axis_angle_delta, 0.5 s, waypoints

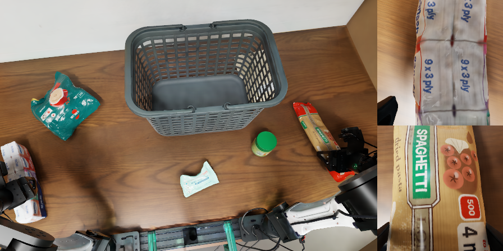R 194 -497 50, 56 11 -82, 5 -99 -10, 72. L 202 511 67, 45 16 -88, 32 -95 -1, 93. Camera 21 -1 830, 39 -5 -92, -13 -99 0

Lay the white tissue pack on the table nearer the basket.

right position: 0.0 0.1 -0.1; rotation: 0.77 0.54 -0.33 0.3; gripper: 3.3
left position: 0.4 -0.1 -2.2; rotation: -0.89 0.18 0.41 2.3; gripper: 9.4
